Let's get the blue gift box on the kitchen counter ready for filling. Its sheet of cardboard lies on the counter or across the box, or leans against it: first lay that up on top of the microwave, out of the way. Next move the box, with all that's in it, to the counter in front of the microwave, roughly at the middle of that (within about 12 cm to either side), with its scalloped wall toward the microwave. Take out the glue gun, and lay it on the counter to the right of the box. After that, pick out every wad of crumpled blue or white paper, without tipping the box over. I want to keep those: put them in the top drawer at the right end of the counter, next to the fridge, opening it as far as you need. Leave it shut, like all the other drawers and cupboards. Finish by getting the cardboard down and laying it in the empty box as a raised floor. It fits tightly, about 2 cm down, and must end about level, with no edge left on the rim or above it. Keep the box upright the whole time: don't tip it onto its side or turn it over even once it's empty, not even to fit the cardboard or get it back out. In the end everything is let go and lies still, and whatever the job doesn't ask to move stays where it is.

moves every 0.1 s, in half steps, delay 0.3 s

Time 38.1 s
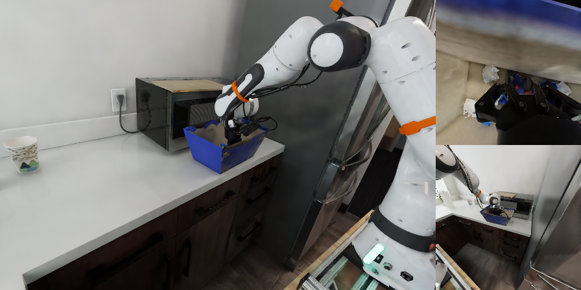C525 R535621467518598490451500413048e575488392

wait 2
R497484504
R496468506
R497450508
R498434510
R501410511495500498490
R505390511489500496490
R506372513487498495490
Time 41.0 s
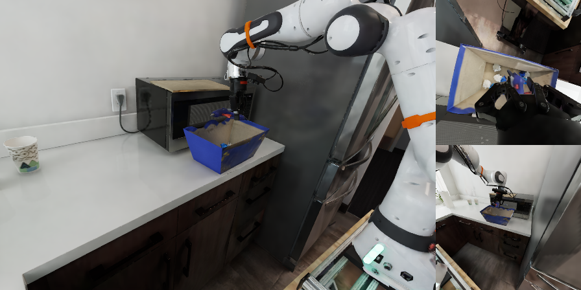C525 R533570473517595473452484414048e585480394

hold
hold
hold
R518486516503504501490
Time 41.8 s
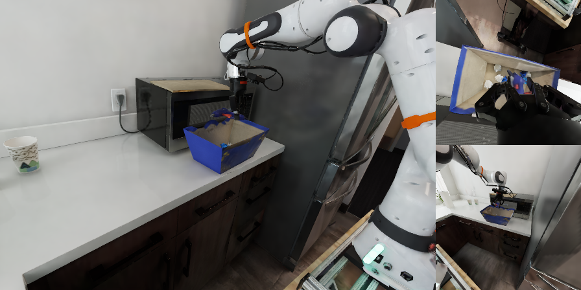C525 R534570474517595474450485415048e585480395

R592448582512518497490
R586460579514518496490
R579470578514518496490
R571484570509530500490
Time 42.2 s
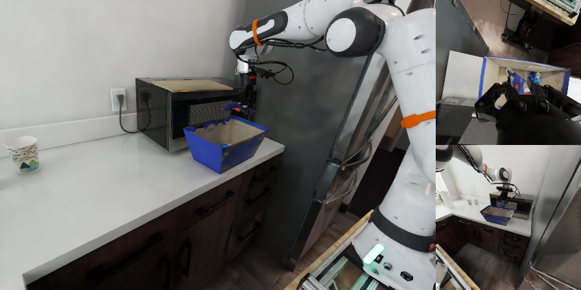C525 R548563487518596478442492419048e589479398

R564498569507544506490
R557518568502556510490
R548534568501562515490
R540552565500566518490
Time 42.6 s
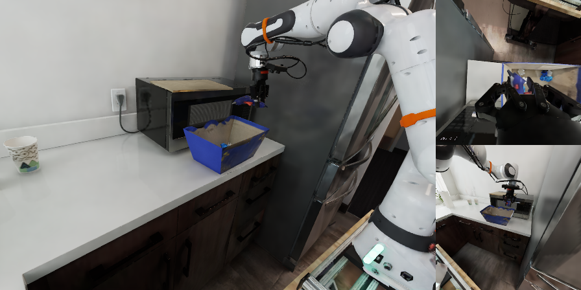C525 R561559498517597481431498428048e593480401

R532566562500566518490
R525576561501568517490
R520584561503568516490
R516596552504556514490
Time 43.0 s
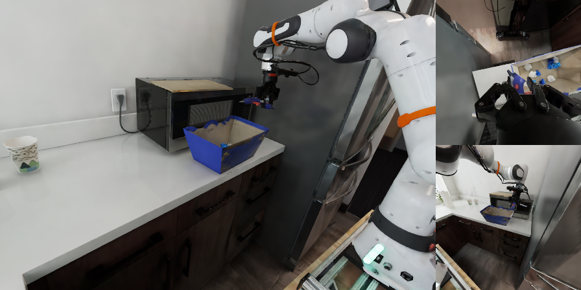C525 R569563505505597477413493451048e597482406

R513606542505542511490
R508620527504526509490
R501630517505516506490
R498638510504510505490
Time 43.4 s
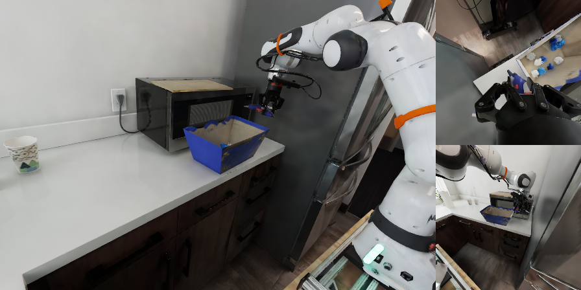C525 R575577513491597477403487482048e599488412

R496642506504506505490
R498638505505504506490
R502632508505502506490
R502606510505502506490
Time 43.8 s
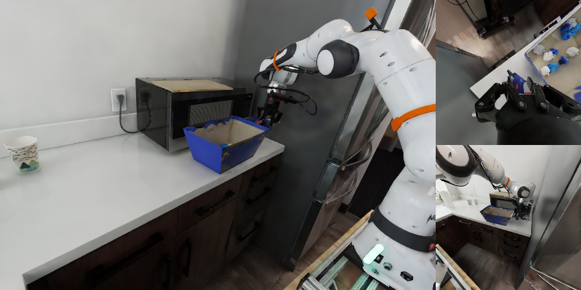C525 R576594514490597478402487487048e598493416

R502582510505500506490
R502562513506500508490
R500548513506500508490
R501532515506498508490
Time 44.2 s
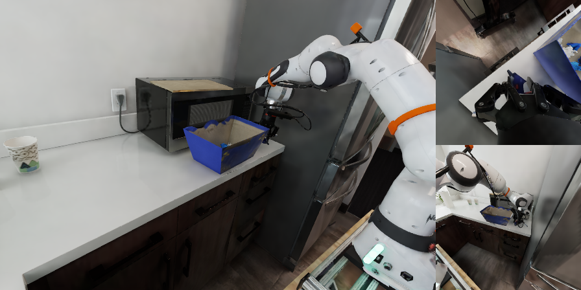C525 R576613513490597477401487489048e597500419

R501520515506498508490
R499510516508498507516
R497506517508498507516
R496506515507500506516
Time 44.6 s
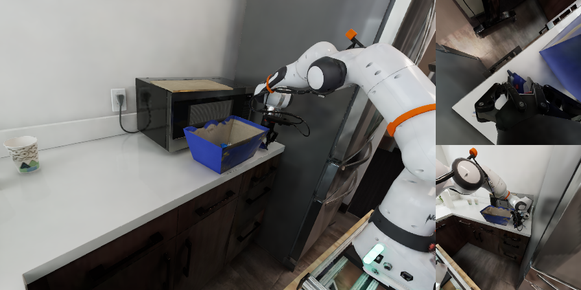C525 R576619512490597477401487489048e597503420

R497506512505500506510
R500506509504500505500
R502508504
R503508501
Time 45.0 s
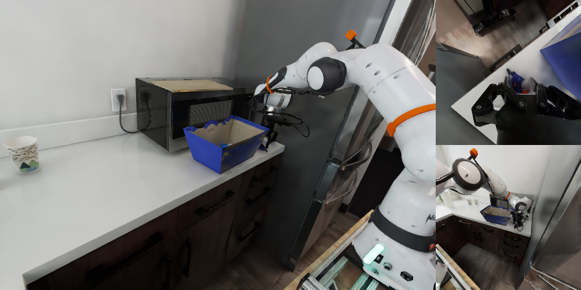C525 R576620514489597479402486489064e597504420

R501506497
R500504496
R500502496
hold
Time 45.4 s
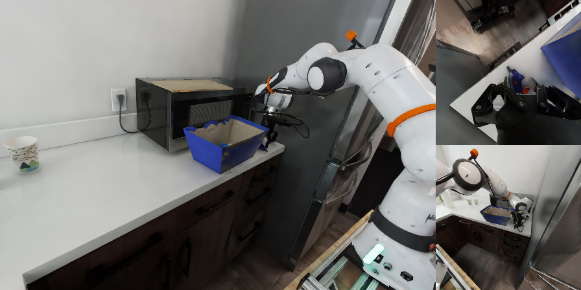C525 R576620515487597480402485488064e597504421

hold
hold
hold
hold
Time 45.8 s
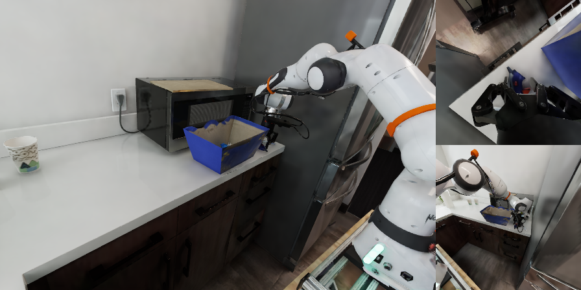C525 R576621514487597480402484489064e597504421

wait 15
R505470506
R509440514
R518410509501502502500
R527390501
R543408469502516508500
R556434440505528515500
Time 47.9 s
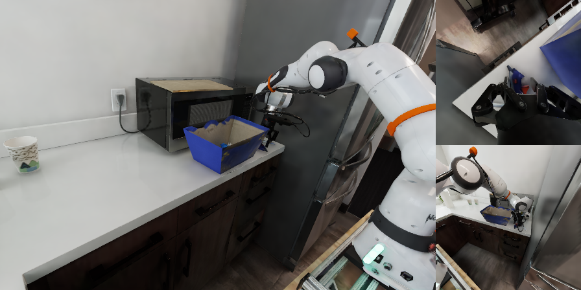C525 R576615517486598483402484489064e598500419

R565464414508538523500
R568480395512542525500
R564490388515544526500
R559492386516544528500
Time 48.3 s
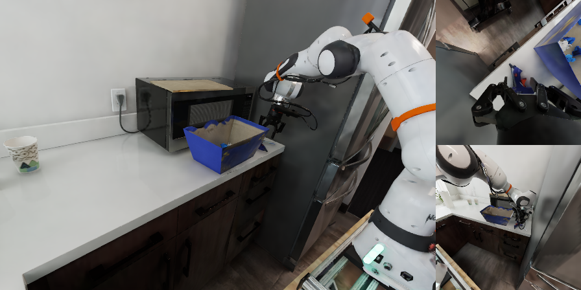C525 R582604516481597487402480497064e601491415

R546502396517542527479
R536510408517542527479
R525530426519540526483
R518546440518538525493
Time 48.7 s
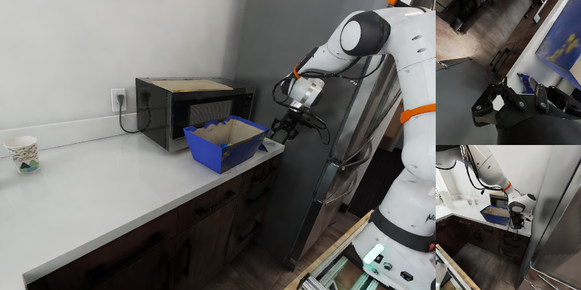C525 R593605503467594501407467518063e607476405

R508570461517536523500
R499586479517534521500
R489604496516534519500
R485620510518534518500
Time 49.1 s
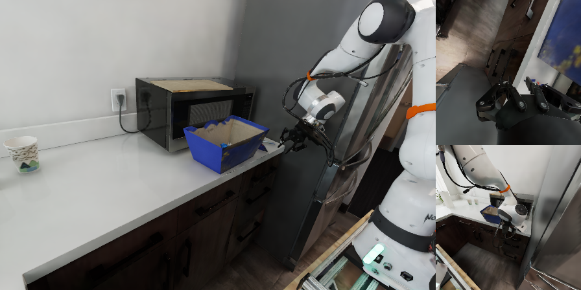C525 R597612489456587520420451536044e612471401

R482632518518534518500
R480638523518534518500
R480622532516528519500
R481604540515522517500
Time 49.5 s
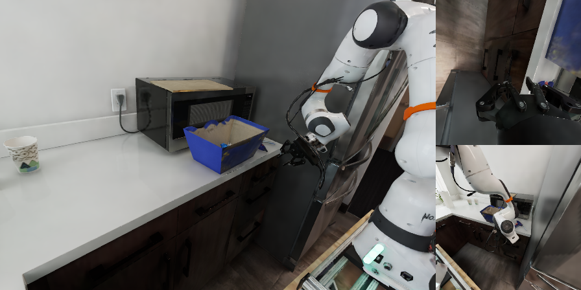C525 R596625484453581534432442545044e612475405

R487568546513514514500
R488538550511508510500
R488514550508504507500
R487502548508502507500
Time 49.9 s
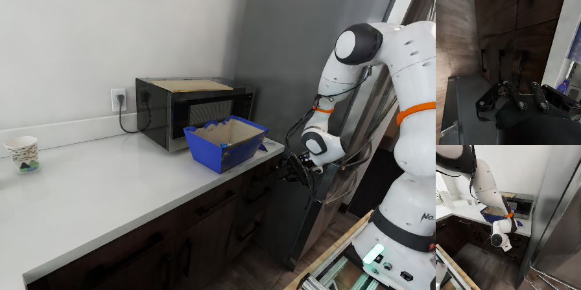C525 R595643481454576546444435552044e609485414

R486500544508500507500
R488502539507500506500
R490506531504500505500
R494508520
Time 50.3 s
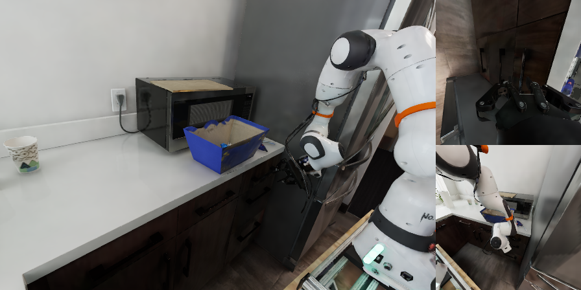C525 R594645483453575547445434551044e608489416

R495508509
R498506501
hold
hold
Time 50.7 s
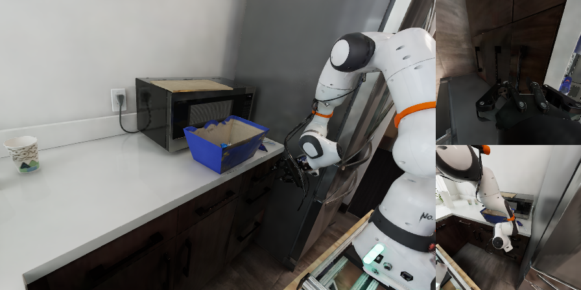C525 R593645487452573549447431550044e609490418

R499496498
R499496498
R499496498
R499496498
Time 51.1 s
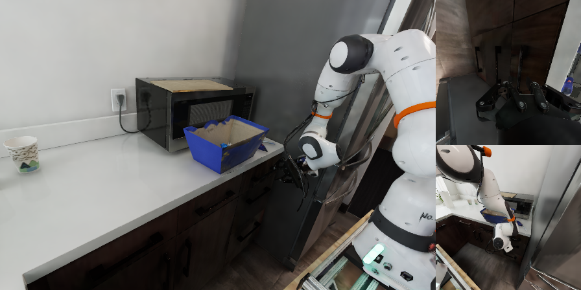C525 R593646487452573549447431550044e609491418

R499496498
R499496498
R499496498
R499496498
R499496498
R499496498
R499496498
R499496498
R499496498
R499496498
hold
R500500496
R500500496
R502500495
hold
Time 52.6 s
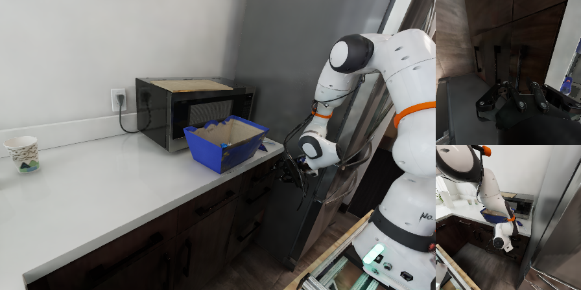C525 R593645488452572549447431550044e609491418

hold
hold
hold
hold
hold
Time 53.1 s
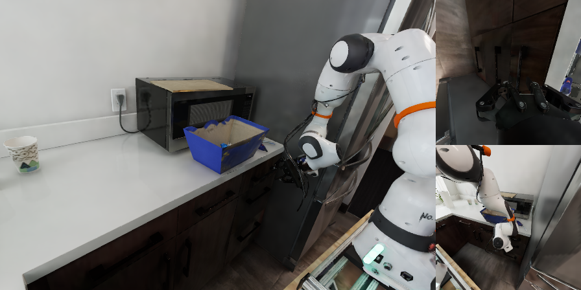C525 R593645487452573549447431550044e609491418

R487516510501500502500
R475530521
R462544531502502504500
R453558540
R455566541
R462570540
R478558533
R488546526
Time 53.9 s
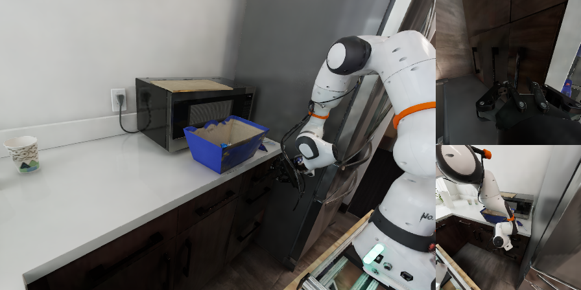C525 R587648490451571549448430549044e607494419

R496534520499504503460
R497526517499504503460
R496522515499504503460
R498522514499504503469
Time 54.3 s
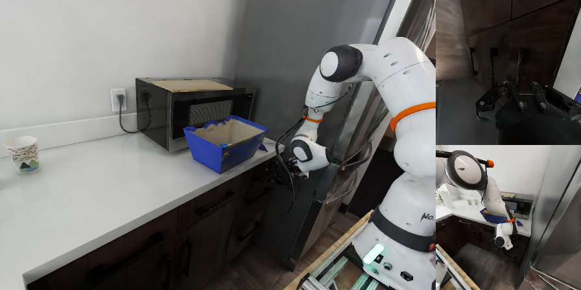C525 R585652492450571549447430548040e605498421

R499520512499504503479
R501522506498504501488
R502524504498504501493e501520511
R502524504498502501493
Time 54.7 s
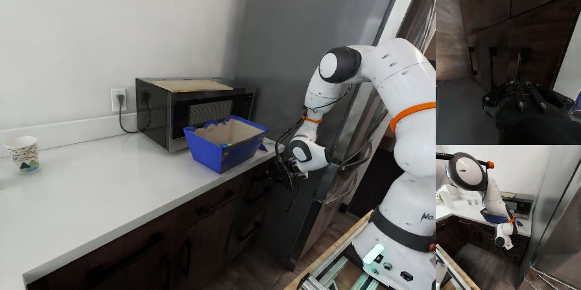C525 R584652493450571550448429548010e605499422

R502524504498502501493
R502524504
R502524504
R502524504
R502524504
R514524493
R526524481
R546524461497502499493
R564524443
R589526416494502492500
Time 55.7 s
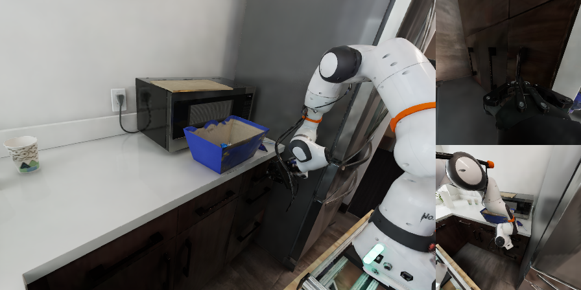C525 R584652493450571550449429548007e605498422

R602522398491500491500
R597504401495498494500
R591490402496496495500
R585478404496496497500
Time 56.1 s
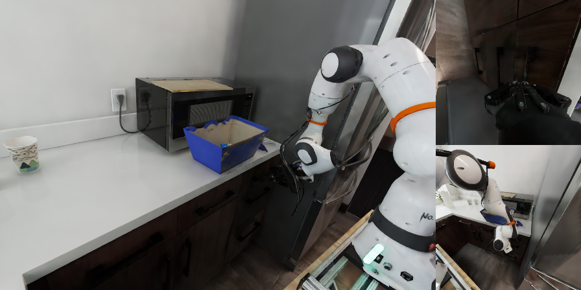C525 R593655486452573549448432552000e607498422

R583472403496496497500
R580468402496496497500
R580468402498494496500
R579468401498494496500
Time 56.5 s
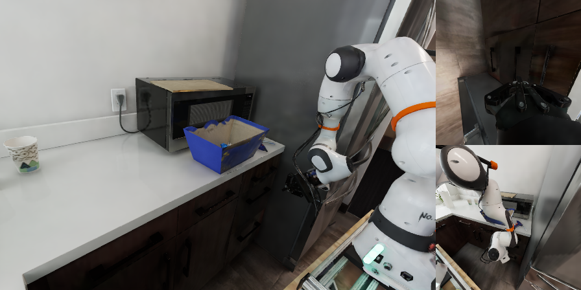C525 R608658473457578545445437556000e611497422

R580470402496496497500
R566472416
R551472429500496500500
R527474454
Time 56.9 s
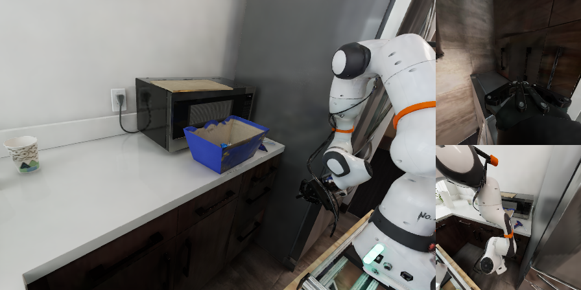C525 R624658457461582541442443558000e616493421

R507474472504496503500
R494476487504496505500
R489476492504494505500
R490478494504494505500
